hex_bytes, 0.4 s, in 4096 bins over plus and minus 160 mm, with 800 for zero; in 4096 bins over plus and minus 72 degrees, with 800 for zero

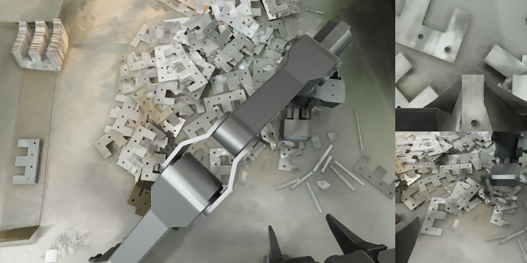R 154 407 -34, -16 56 81, 98 2 18, 86. L 234 587 218, 32 95 0, -12 4 -99, 14. Camera 615, 1 96 27, 100 -1 0

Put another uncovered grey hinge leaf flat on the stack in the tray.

8008008008008008000008817EC67183D835812ECB
